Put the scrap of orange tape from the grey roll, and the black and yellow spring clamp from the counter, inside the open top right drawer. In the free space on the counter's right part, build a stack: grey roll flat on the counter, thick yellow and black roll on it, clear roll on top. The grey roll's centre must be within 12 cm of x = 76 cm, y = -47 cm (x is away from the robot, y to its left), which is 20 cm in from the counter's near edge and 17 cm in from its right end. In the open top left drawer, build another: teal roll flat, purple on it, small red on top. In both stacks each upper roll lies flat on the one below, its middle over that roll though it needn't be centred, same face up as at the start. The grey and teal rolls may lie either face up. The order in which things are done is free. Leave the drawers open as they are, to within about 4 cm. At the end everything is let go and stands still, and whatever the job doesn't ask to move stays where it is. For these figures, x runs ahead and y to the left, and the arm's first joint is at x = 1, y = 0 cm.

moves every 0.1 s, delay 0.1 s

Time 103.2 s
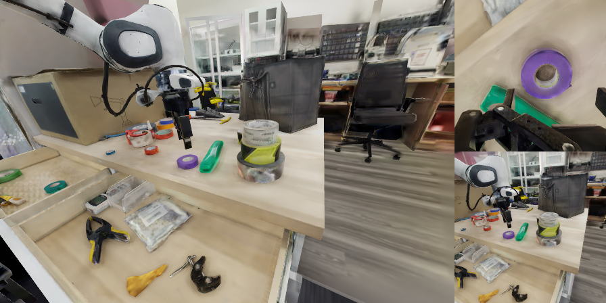C527 R459555371499600499455500590088e372447300

R500544499
R500541500
R501535499
R501521500
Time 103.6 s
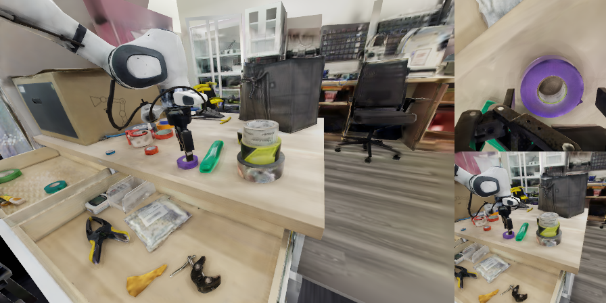C527 R458566371499600498456501590088e374451303

R501509500
hold
hold
hold
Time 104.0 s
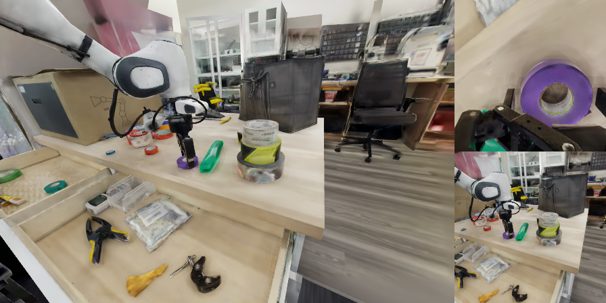C527 R458570371499600498456501590088e375453304

hold
R498499498
R497499497
R496499497
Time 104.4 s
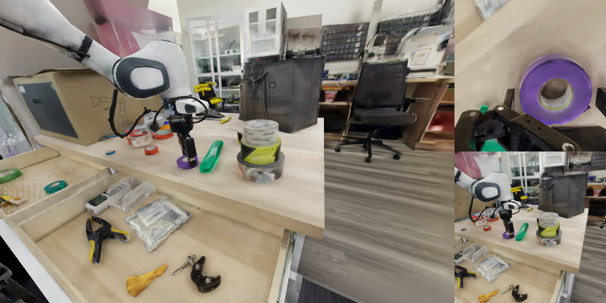C527 R459570371500600499456501590088e375453304

R496498498
R497498499
R498498499
hold
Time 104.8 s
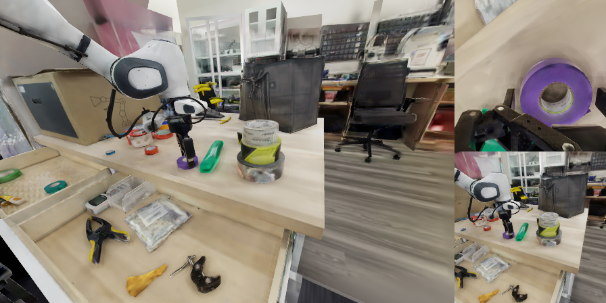C527 R458570371500600500456500590088e374452304

hold
hold
hold
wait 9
R501500501500500500460
